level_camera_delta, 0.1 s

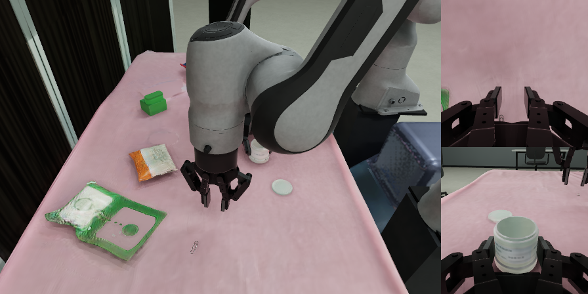R 103 481 579, 12 29 -95, -99 1 -13, 47. L -9 443 369, -2 100 -2, 96 1 -28, 28. Camera 507, 0 64 77, 100 0 0

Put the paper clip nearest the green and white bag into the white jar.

R500500500500500500460 L479505472502503498500
